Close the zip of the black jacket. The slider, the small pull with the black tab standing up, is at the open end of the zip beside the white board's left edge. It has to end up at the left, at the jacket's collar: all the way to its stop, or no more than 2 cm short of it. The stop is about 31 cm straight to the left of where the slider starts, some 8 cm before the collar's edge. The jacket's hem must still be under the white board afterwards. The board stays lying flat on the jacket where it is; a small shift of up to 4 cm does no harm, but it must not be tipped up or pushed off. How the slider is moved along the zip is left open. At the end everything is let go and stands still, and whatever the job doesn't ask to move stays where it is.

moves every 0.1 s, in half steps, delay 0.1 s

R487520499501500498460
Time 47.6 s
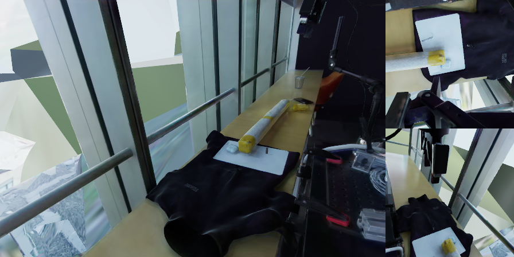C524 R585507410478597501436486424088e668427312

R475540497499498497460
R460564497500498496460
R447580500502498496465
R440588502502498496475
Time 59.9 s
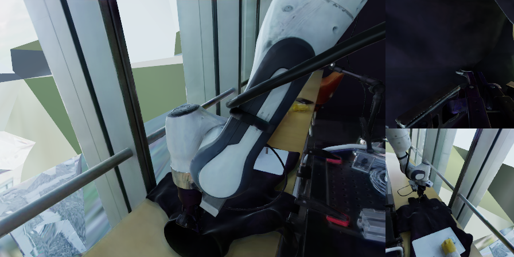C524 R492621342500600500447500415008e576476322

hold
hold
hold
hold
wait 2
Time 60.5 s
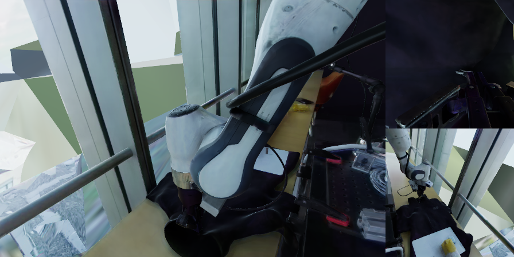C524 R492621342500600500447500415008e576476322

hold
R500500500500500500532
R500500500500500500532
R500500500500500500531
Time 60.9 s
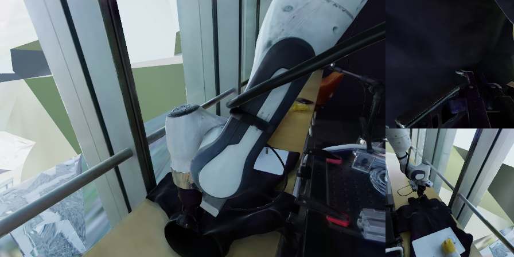C524 R492621341501600500447500415018e576476322

R498498505501500503521
R498498510502500501512
R498498510
R498498510
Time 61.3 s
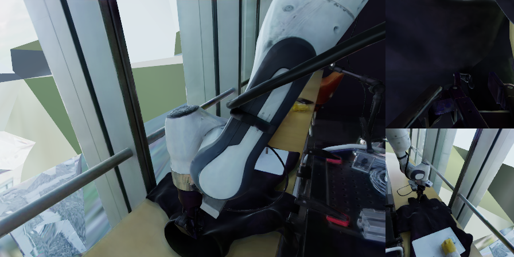C524 R492621340501600499447500415040e576476322

R498498510
R499498508
R498498505
hold
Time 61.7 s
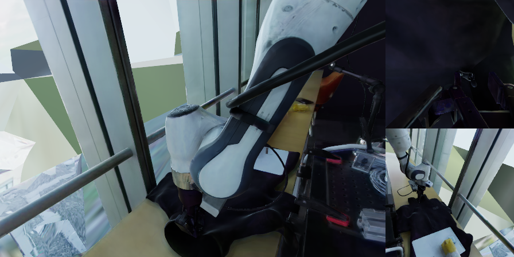C524 R492621341501600500447500415040e576476323

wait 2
R500484500
R500468500
R500438500
R505410498
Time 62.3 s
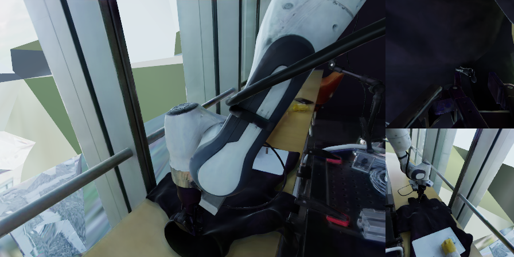C524 R491618342499600500447500415040e577473323

R513392495
R521382492
R528394491
R531410490
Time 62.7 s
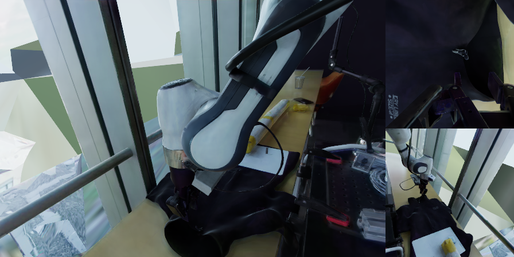C524 R488603343498600500447499415040e580466322

R533444491
R530472492
R529492493
R525502494
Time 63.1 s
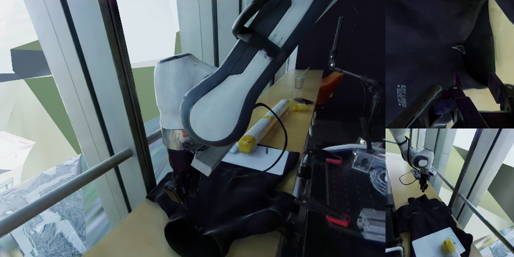C524 R489596342499600500447499415040e584461322

R522502495
R518500493
R516498494
R511496496
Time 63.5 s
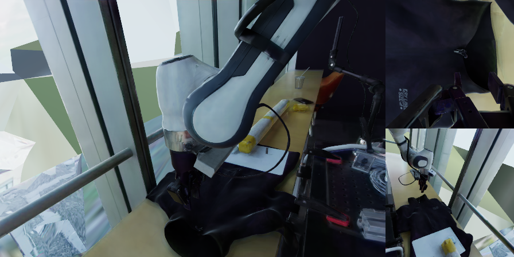C524 R491597342500600500447500415040e584460321

R507494499
R503496499
hold
hold
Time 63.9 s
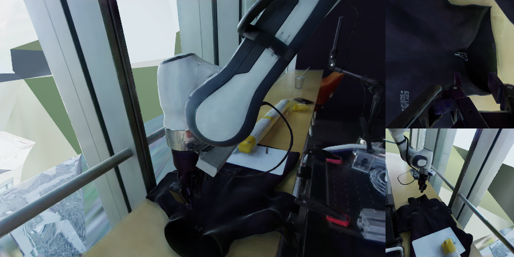C524 R492596341501600500447500415040e585459321

hold
hold
hold
hold
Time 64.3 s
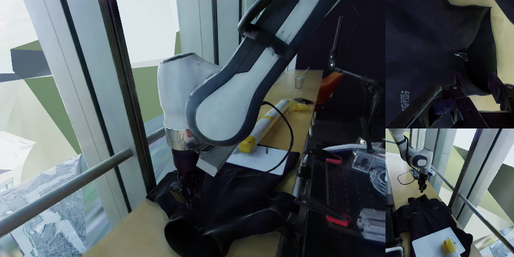C524 R492596341501600500447500415040e585459321

hold
hold
hold
hold
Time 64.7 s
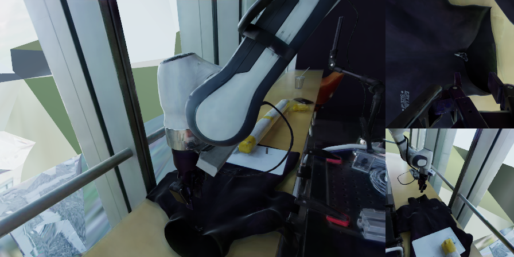C524 R492596341501600500447500415040e585459321

hold
hold
hold
hold
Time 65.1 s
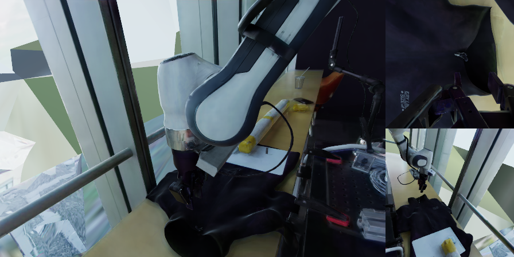C524 R492596341501600500447500415040e585459321

done
